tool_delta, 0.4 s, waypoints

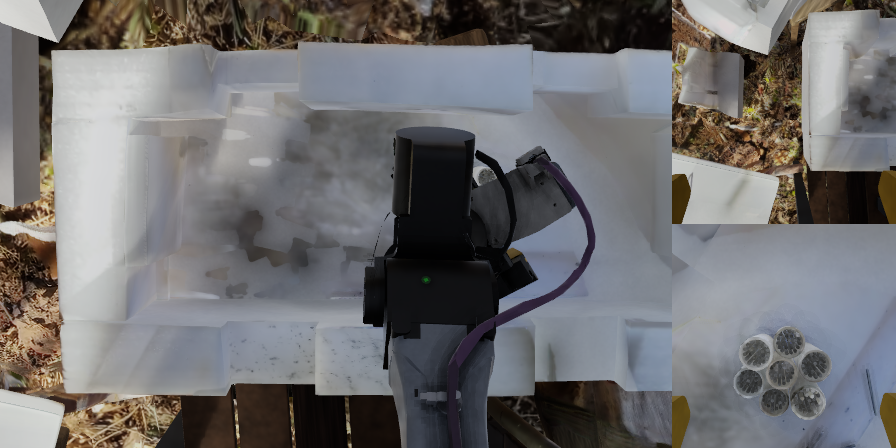R 104 788 -64, 34 92 18, 53 -4 -85, 92. L -313 480 -167, -2 88 48, 100 1 1, 93. Camera 869, -3 99 -10, 100 3 0

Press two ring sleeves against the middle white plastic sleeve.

R492496529507498494501 L500500500
